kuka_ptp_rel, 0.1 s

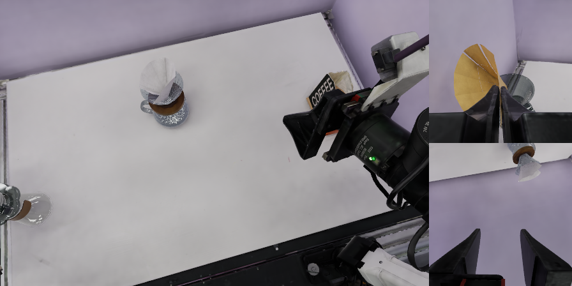R joints 29 64 92 -54 14 23, 272 -183 404, 89 22 -40, -13 96 25, 59. L joints 35 22 20 16 14 4, 235 425 304, 90 36 25, 40 -91 -14, 1. Camera 138 -3 781, 31 -8 -95, -25 -97 0

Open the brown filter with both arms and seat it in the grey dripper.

R: GRIP(59.9)
L: PTP_REL {A1 -0.71, A2 -0.42, A3 -0.63, A4 0.18, A5 -0.78, A6 0.24}
L: GRIP(0.0)
